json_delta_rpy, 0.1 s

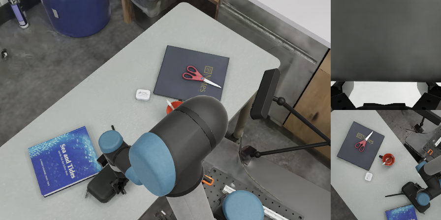R 384 32 26, -21 3 -98, -14 -99 0, 80. Camera 51 342 1304, 26 -43 -86, -85 -52 0

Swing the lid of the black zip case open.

{"arm": {"position": {"x": -0.3, "y": 0.4, "z": -0.4}, "grip": 0.95}}
